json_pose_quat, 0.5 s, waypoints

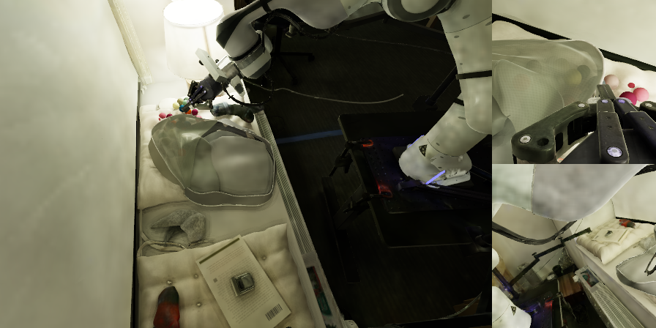R 805 -199 156, 80 35 -48, 46 -88 14, 0. Camera 632 432 756, -3 -55 -84, -100 5 0
{"arm": {"position": [0.805, -0.199, 0.156], "rotation": [0.062, -0.827, -0.240, -0.504], "gripper": 0.000}}

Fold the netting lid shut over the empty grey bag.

{"arm": {"position": [0.815, -0.191, 0.153], "rotation": [0.074, -0.821, -0.235, -0.516]}}
